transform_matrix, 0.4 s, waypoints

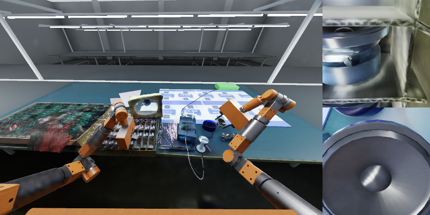R 556 -385 157, 39 22 -89, -74 -50 -45, 59. L 452 192 65, 1 -1 -100, -100 3 -1, 88. Base. Camera 54 0 612, 83 0 -56, 0 -100 0
right matrix: 0.542 -0.743 0.393 0.556 -0.840 -0.498 0.215 -0.385 0.036 -0.447 -0.894 0.157; gripper: 0.059
left matrix: -0.027 -1.000 0.008 0.452 -1.000 0.027 -0.007 0.192 0.007 -0.008 -1.000 0.065; gripper: 0.088
base: 0.000 0.000 0.000

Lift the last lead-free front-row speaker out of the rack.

right matrix: 0.562 -0.768 0.308 0.556 -0.827 -0.535 0.174 -0.386 0.031 -0.352 -0.935 0.136; gripper: 0.018
left matrix: -0.027 -1.000 0.005 0.443 -1.000 0.027 -0.015 0.193 0.014 -0.006 -1.000 0.064
base: 0.000 0.000 0.001
